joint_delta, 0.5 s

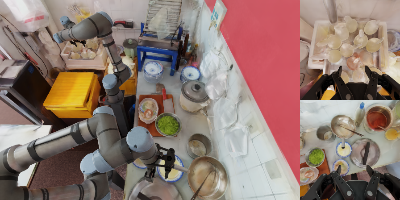R joints -68 -59 -113 -89 83 36, 350 -347 350, 20 -5 -98, -26 -96 0, 87. L joints 54 -106 -98 -56 79 51, -388 821 174, -1 25 -97, 100 3 0, 80. Camera 321 -504 1091, 0 58 -81, 100 1 0

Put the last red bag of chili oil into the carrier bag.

R500500500500500500501 L501488472543496500492
